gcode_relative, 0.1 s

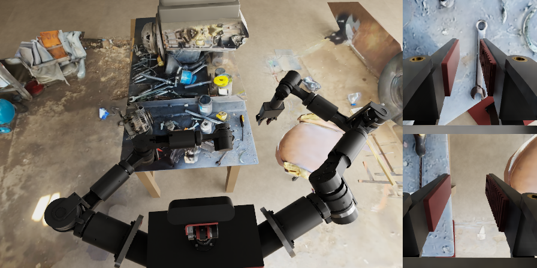R 544 -367 130, 21 -1 -98, 0 -100 1, 39. L 442 -145 98, 27 -11 -95, -61 -79 -8, 22. Camera -162 -6 1271, 50 -1 -87, -7 -100 -2

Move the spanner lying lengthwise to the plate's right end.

T1 G91 G1 X0.0 Y0.0 Z0.0 A0.0 B0.0 C0.0 S40.4
T2 G91 G1 X1.7 Y23.4 Z13.3 A-0.2 B0.0 C1.2 S29.0
